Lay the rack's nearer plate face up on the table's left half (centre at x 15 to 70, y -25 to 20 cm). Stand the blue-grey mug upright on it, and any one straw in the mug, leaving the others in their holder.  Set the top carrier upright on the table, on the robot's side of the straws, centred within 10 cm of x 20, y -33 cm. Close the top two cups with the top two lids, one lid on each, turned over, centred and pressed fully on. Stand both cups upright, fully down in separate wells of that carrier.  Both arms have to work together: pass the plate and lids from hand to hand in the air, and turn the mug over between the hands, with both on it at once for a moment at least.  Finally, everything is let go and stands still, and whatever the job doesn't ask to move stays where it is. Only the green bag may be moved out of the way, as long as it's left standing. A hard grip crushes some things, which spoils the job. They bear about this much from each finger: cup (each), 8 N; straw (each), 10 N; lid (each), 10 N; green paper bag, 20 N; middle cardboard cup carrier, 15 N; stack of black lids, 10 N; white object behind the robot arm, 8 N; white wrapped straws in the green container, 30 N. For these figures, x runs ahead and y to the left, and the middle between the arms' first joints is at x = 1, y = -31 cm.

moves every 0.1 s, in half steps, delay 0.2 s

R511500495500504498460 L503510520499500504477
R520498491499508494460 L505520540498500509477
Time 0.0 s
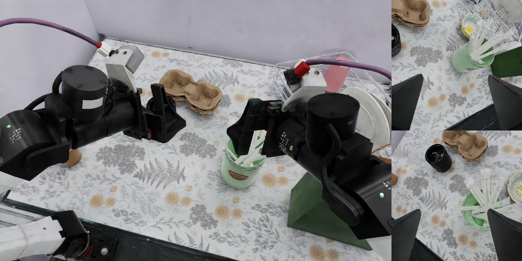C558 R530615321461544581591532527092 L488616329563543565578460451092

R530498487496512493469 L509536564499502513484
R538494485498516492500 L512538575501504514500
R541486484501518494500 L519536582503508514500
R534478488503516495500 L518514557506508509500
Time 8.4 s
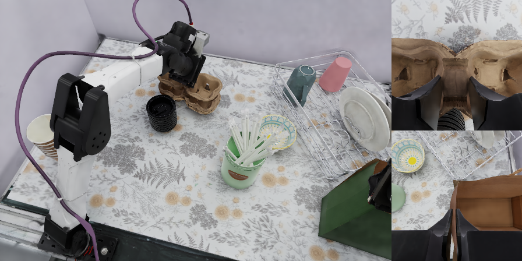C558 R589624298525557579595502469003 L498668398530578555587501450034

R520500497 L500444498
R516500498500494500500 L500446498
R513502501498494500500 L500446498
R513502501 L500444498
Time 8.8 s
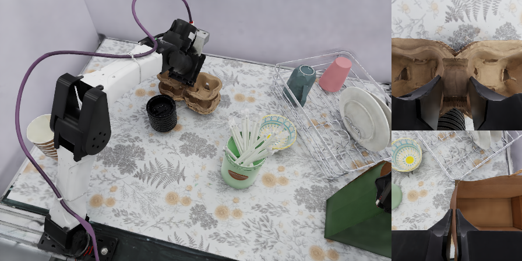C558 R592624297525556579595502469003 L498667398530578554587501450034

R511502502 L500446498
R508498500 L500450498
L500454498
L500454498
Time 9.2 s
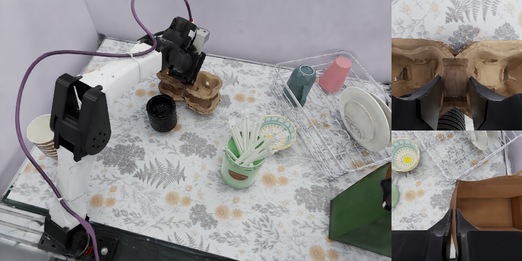C558 R594623296524556579595501470003 L498665398530578554587501450034

L500454498505502497500
L500454498505502497500
L500458500505502497500
L500464500
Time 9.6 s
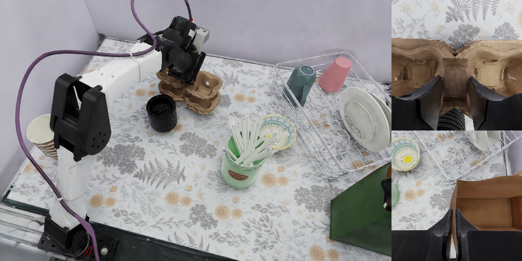C558 R594624296523556580596501471003 L498664398530578554587501450034

R500496500 L500476500
R500496500 L500490498
R500496500 L498504499
R500496500 L498512499
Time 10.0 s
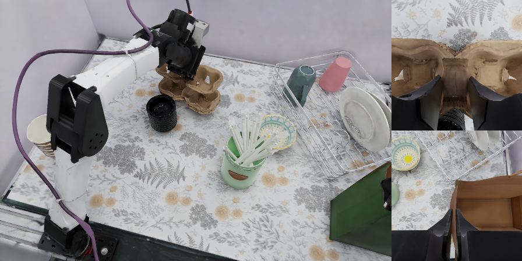C558 R594624296523556579596502471003 L498658398531576557587501450034

R500496500 L500510500
R498496499 L500510500
R498496499 L500510500
L500510500
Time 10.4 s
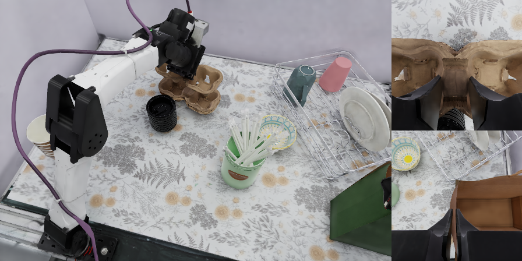C558 R594624296523557579596502471003 L498658398531576557587501450034

L500510500
L500510500
L500510500
R500500500500500500533 L499502480
R502500500500502500533 L499494461498498499500
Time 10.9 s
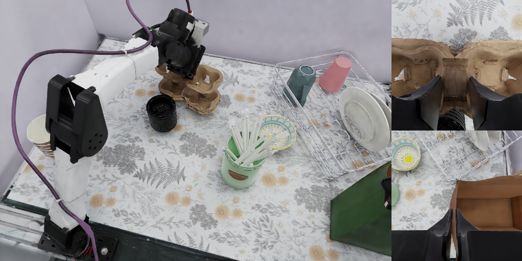C558 R594623296523556579596502471003 L498658398531576557587502450034

R502500500500502500525 L497474437
L501440428503496495500
L502418423506494492500
L502434446504492493500
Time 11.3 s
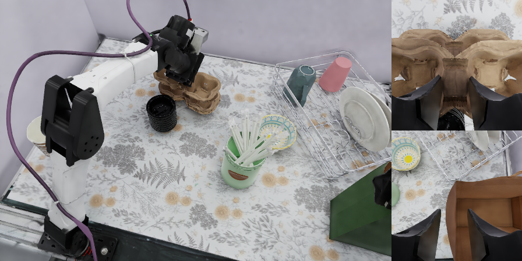C558 R594623296523556579596502471035 L497659391531579553586501448034

R500496500 L493448444501490496500
R500490500 L487462444496490499500
R500484500 L483464428492490502500
R500488500 L486468442494490501500
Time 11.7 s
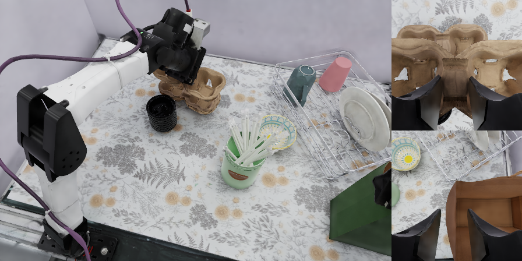C558 R594623296523556580596502471035 L498647383535575557586500448034

R500492500 L488456439496490501500
R500496500 L485456438496490501500
R500492500 L483456428494490501500
R500494500 L486466442494490501500
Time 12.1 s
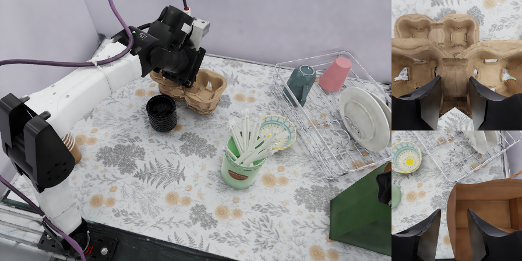C558 R594620296523555580596502471035 L498640374535575556586499448034

R500488500 L486460440496490501500
R498480500498498500500 L485460438496490501500
R499470502 L487454427496490501500
R499480502 L488458443498490500500
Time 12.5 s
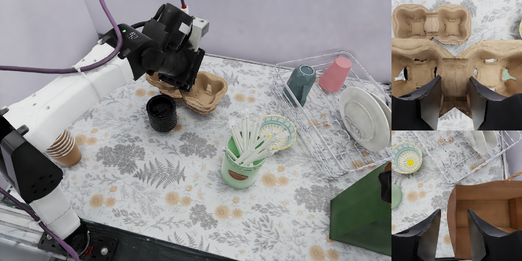C558 R594617296523555580596502471035 L497634365535575556586498449034

R496482501 L488452441498490500500
R496482499495498503500 L490450441498488500500
R496472501 L492446430498488500500
R496480501 L490458443500490500500
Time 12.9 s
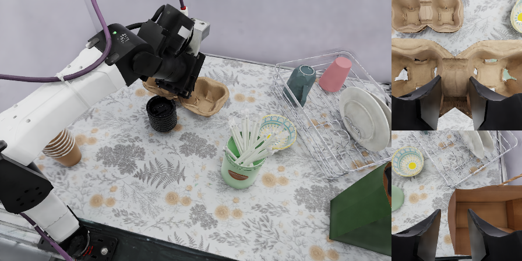C558 R594612297523555580596501472035 L497628356535576555586498448034

R491486506497494503540 L488460439500488500500
R485488514495492503540 L487464435500486500500
R481480523495490503540 L494462421500488500500
R484482518497492503519 L494468442500488500500
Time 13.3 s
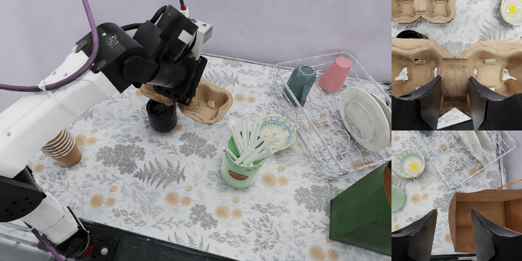C558 R594609298522557580596502472074 L498622346535576555586498448034

R485484516497494503514 L494476440500488500500
R485486516497496503505 L494486440500486500500
R481478523497494503500 L498494424500486500500
R488486517496496501500 L498496439500488500500
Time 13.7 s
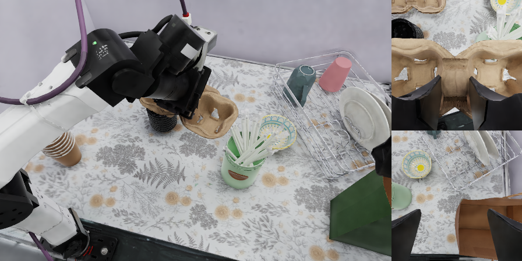C558 R592604302517557581597503478091 L500618335535576554585497448034

R488490519494498501500 L497514445500486502500
R484494520494498501500 L498534449499484504500
R478490528496496501500 L506552439499484506500
R487494522 L507540453501486504500
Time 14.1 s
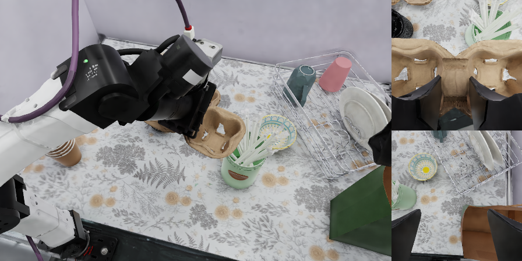C558 R589601306514557581598503482091 L502617324537576554585496447034

R487496522496498501500 L510542463502484501500
R485494524 L512546472504484499500
R479488532497496503500 L518560463506484499500
R485494524 L520544471505488497500
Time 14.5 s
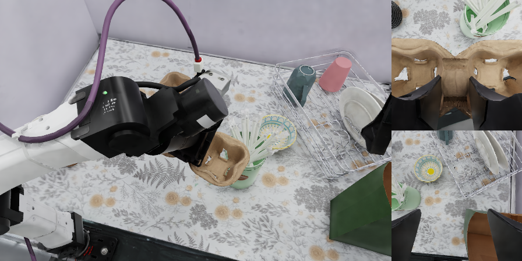C558 R586599310511558581599503485091 L504625314534578552585498447034

R485498522496500501500 L524546478507488494500
R480502521496498501500 L523550486507486494500
R472498527 L526568479507486496500
R483500523 L523552482505490497500
